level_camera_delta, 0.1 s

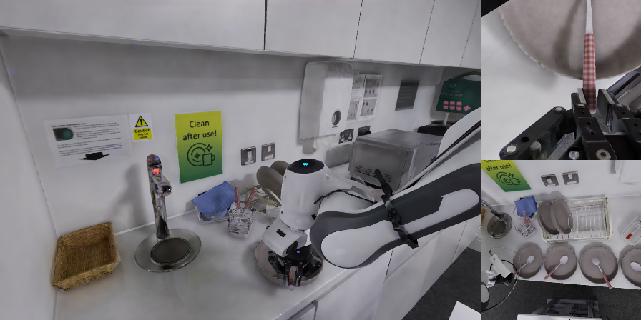R 135 497 471, 1 99 12, 99 0 -13, 20. Camera 555, 0 33 94, 100 0 0

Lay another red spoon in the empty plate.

R500500499500499500507
